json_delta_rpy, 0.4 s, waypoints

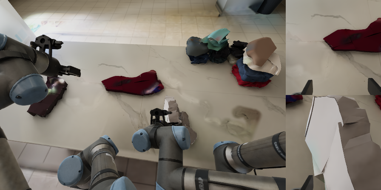R 292 -88 171, 55 -43 -71, -12 -89 45, 87. L 374 407 425, 48 -1 -88, 0 -100 1, 87. Camera 7 4 875, 54 11 -84, 13 -99 -4

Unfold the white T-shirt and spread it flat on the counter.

{"right": {"position": {"x": -0.8, "y": 25.3, "z": -23.8}, "rotation": {"roll": -0.5, "pitch": 0.5, "yaw": -1.5}}, "left": {"position": {"x": 0.0, "y": 0.1, "z": 0.0}}}
